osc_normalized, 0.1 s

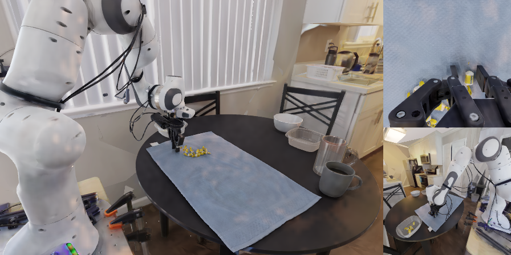R 489 285 24, -3 -2 -100, 6 100 -2, 31. Camera 58 -499 528, 51 76 -40, 83 -55 0

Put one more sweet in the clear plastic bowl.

[0.000, 0.000, 0.000, 0.000, 0.000, 0.000, 0.28]
